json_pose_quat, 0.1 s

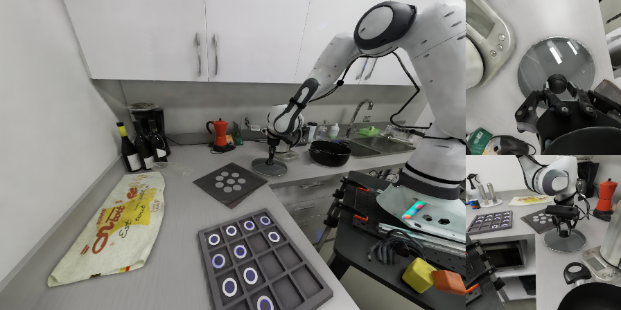R 546 -148 50, 0 0 -100, -34 94 0, 50. Camera 299 654 498, 49 -74 -46, -83 -56 2
{"arm": {"position": [0.546, -0.148, 0.050], "rotation": [0.002, 0.172, -0.985, -0.001], "gripper": 0.050}}

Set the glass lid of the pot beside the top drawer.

{"arm": {"position": [0.545, -0.148, 0.050], "rotation": [0.000, 0.172, -0.985, -0.001], "gripper": 0.062}}
